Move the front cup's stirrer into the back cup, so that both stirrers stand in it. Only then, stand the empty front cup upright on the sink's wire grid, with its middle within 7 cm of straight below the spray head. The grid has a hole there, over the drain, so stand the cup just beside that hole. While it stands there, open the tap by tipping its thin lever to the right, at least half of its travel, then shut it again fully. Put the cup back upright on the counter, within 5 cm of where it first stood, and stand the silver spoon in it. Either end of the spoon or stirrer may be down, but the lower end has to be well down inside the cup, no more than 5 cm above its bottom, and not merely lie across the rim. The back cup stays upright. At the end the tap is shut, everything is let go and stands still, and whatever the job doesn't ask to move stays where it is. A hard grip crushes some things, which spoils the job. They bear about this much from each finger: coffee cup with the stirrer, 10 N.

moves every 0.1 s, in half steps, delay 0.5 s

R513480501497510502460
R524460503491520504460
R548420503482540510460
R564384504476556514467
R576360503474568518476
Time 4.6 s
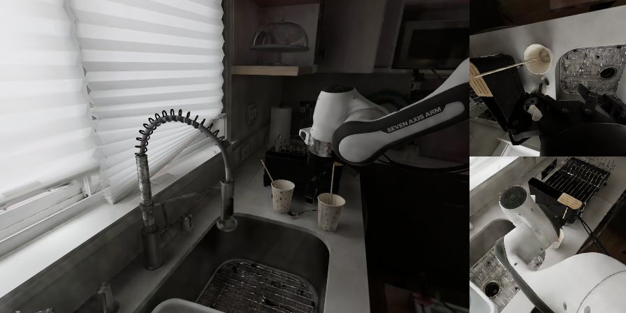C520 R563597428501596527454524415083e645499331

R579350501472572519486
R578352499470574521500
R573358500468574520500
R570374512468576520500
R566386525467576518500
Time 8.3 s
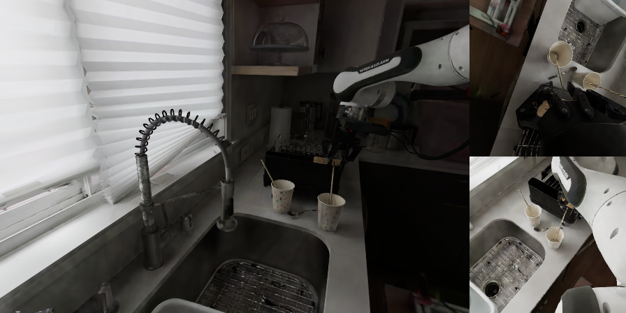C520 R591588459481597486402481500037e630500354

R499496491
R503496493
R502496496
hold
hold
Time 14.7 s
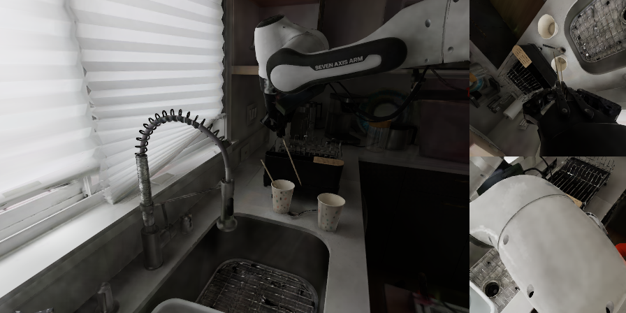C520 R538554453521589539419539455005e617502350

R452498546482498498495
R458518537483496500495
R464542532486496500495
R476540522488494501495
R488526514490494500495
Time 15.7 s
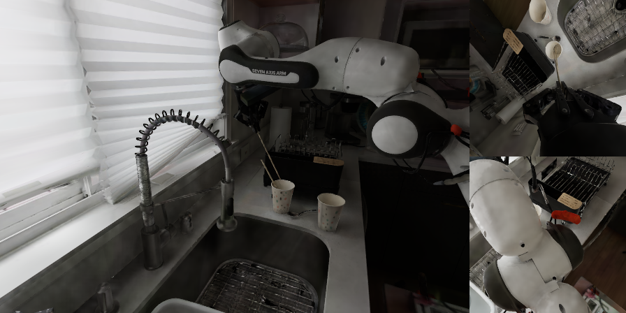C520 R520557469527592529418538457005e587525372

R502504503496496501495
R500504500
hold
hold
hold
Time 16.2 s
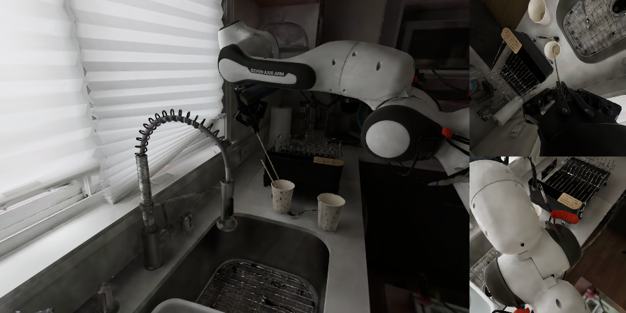C520 R520556469526593527418536455005e586527374

hold
R502518499
R502536499
R503562498
R507582495
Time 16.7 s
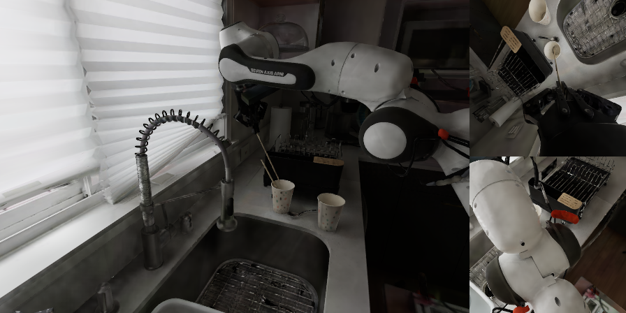C520 R520557469525593526419535453005e586527374

R518588487
R528590481
R539586473
R550582467
R552572466
R551562465
R539538468
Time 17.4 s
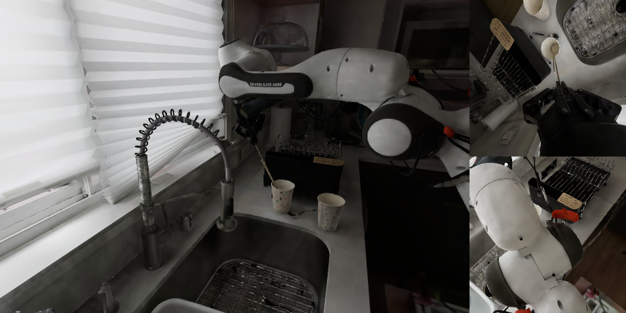C520 R519571472525593525420535452005e588524373

R527518472506502498495
R517504476506500498495
R511498480509500499495
R509496484509500499495
R510498486509502499495
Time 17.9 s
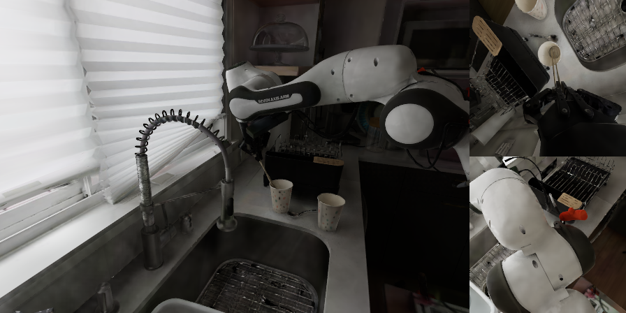C520 R525584471525594523419533452005e592519370

R511502485
R512508486
R510512490
R508512497
R503510500
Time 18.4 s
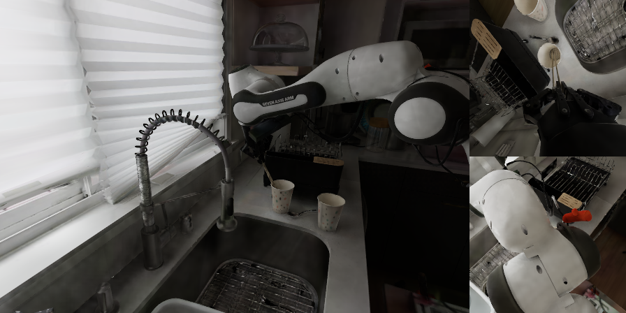C520 R526585469525594525419534453005e595516368

R498504504
R497500502
R495498503
R495498503
R495498503
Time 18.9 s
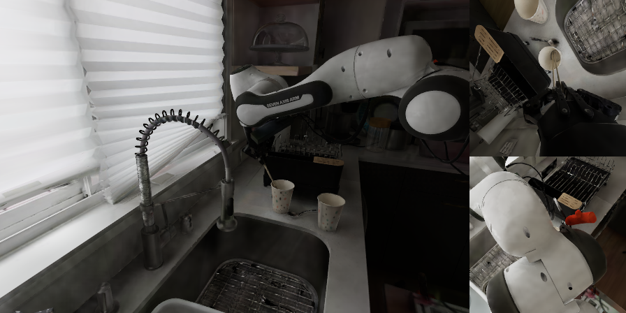C520 R528585467526593526419536454005e597514366

R495498503
R495498503
R495498503
R497500502
hold
R498504501
R498504501
R498504501
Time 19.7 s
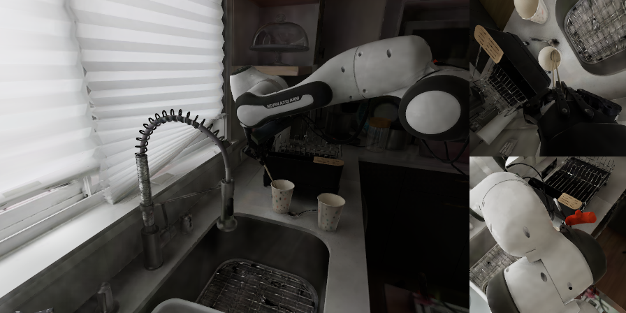C520 R528585467526593527419536454005e597514366

hold
hold
hold
hold
hold
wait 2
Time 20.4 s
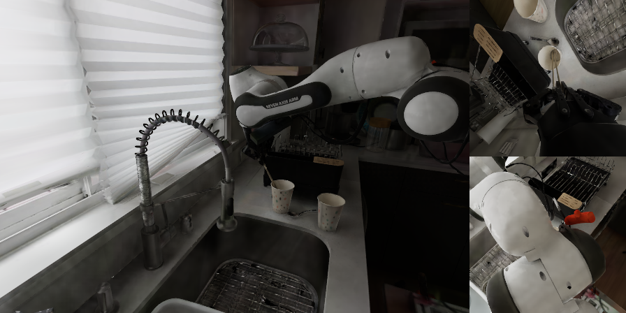C520 R527586467526593527419536454005e596515366

hold
hold
R502500499498498501540
R500500500498498501540
R500500500498498501540
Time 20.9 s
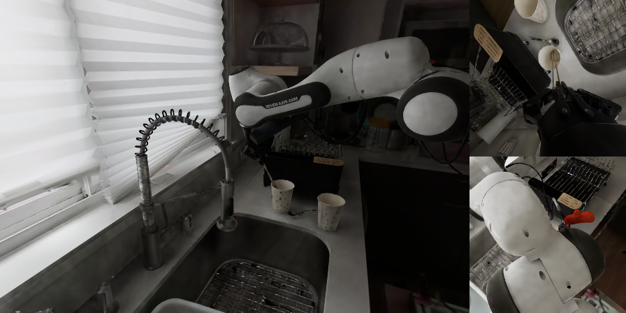C520 R527585467526593526419536454005e596515366

R499500498498498501540
R499500498498498501540
R499500498498498501540
R499500498498498501540
R499500498498498501532
R499500498498500501523
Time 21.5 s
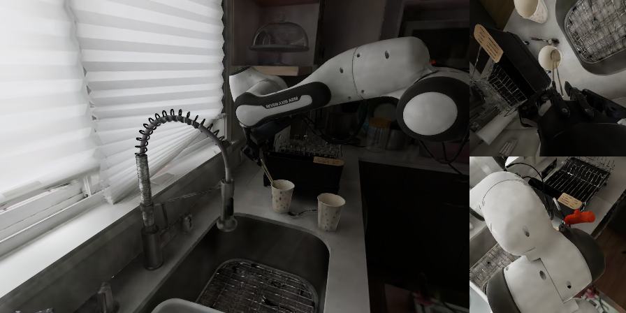C520 R528586468526593526419536454034e596515366

R499500498500500500514
R500498500500500500505
hold
hold
hold
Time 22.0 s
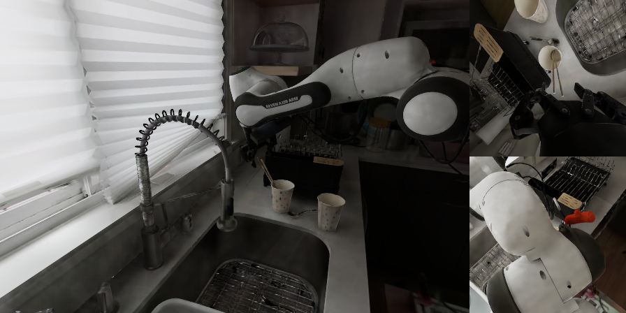C520 R528586467526593526419536453074e596515366

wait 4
R494478492
R490456485
R498434472501494504500
R509422457499488508500
R554434441497474517500
R559458444498476514500
R594476432499466523500
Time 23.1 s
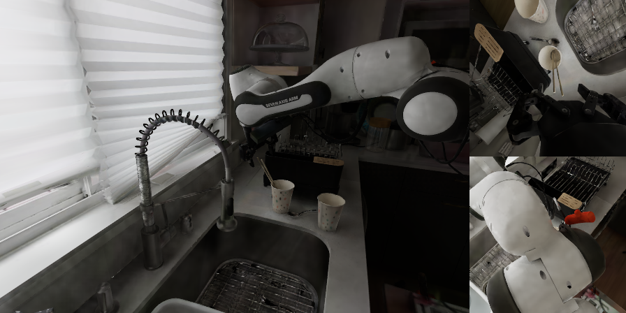C520 R527584467526593526419536453083e597514366

R622490420499456530500
R648498404499446537500
R670498391497440541500
R677496379498436546500
R672498375499434547500
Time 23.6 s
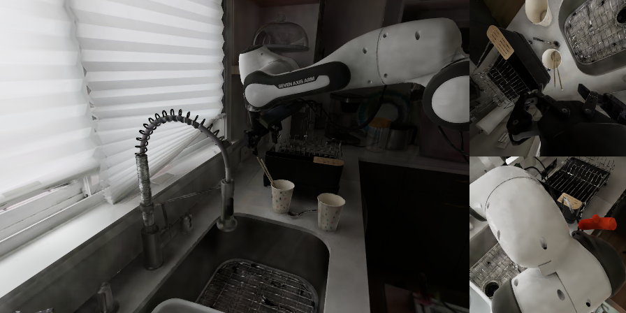C520 R532571462516595528423530443083e609507358

R663500374500434549500
R653506376500432549500
R642510379501432550500
R633532390501434550500
R624552399501436550500
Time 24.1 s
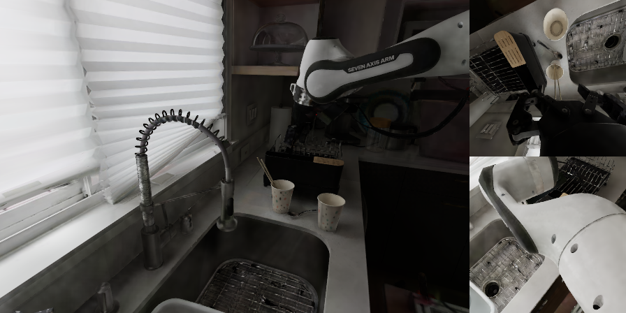C520 R559567450485596524443512418083e640500339

R596590428500448546500
R567618456503460542500
R523642491502476530500
R493656522505490521500
R466656538507498510500
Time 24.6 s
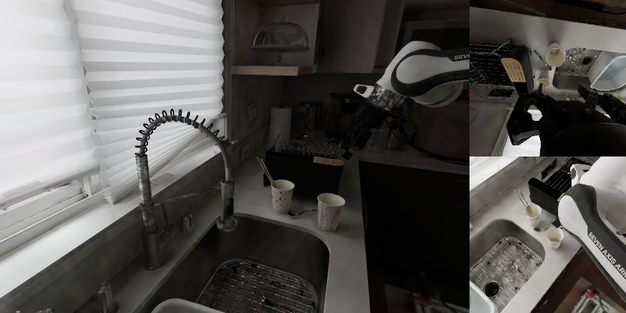C520 R592569434454588511478501403083e673510322

R454656542506502501500
R454634532504502495500
R460616523503502493500
R474576516503500493500
R487546509
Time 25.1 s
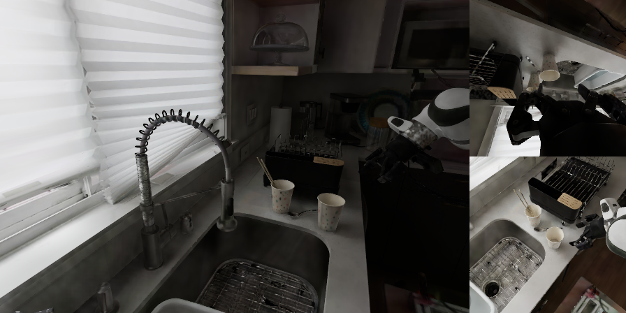C520 R602592433435576504492498400083e688520322

R495524506
R496516505
R496512505
R496514505
R496512501
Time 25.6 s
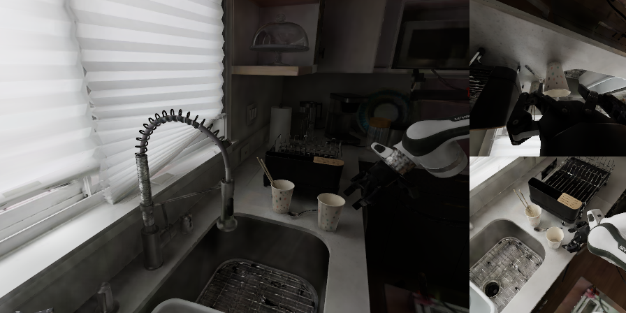C520 R595610436436576504491498400083e688518335

R494510499
R496506498
R497504500
hold
hold
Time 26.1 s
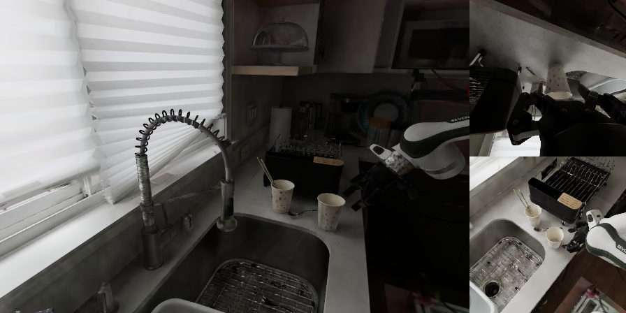C520 R595610437436576505491499400083e687517336

hold
hold
R484512501
R470522502
R460528501
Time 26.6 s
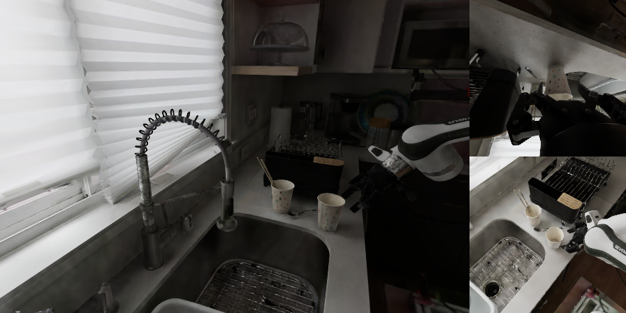C520 R595612437436577505491500400083e687517338

R468524500
R472520502
R478516503
R478514503
R480514502
R481512501
R481512501
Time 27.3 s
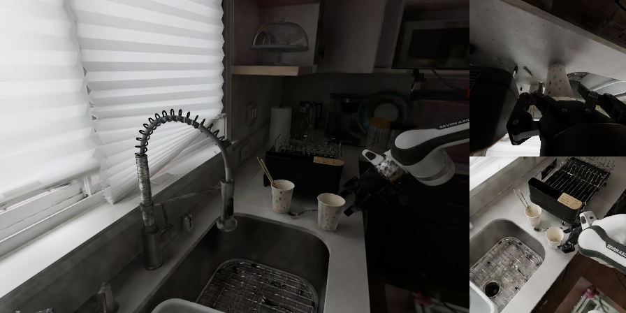C520 R589616437436577506492501400083e686517343

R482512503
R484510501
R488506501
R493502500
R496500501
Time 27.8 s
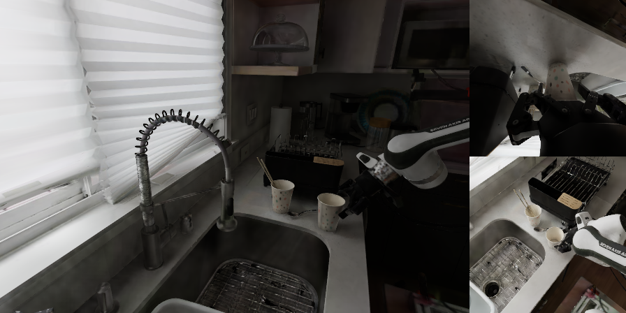C520 R586618437436577506492501400083e685516347

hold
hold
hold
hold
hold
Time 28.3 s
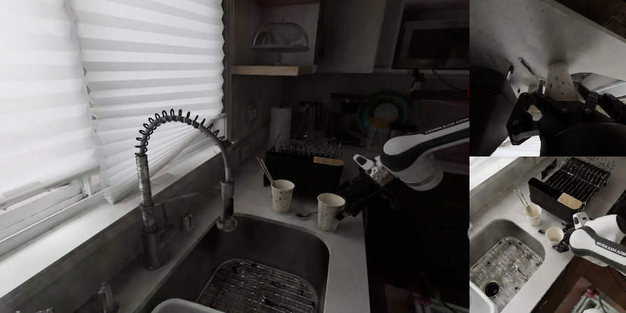C520 R584620437436577506492501400083e684516349

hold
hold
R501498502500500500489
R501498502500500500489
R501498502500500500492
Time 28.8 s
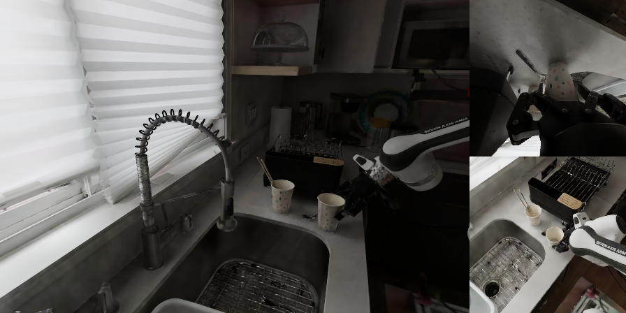C520 R584620437436577505491500400083e683516349

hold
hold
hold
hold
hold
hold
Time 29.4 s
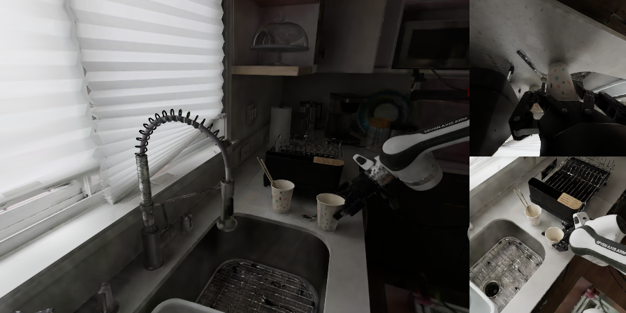C520 R584619438436577506491500400073e683515349

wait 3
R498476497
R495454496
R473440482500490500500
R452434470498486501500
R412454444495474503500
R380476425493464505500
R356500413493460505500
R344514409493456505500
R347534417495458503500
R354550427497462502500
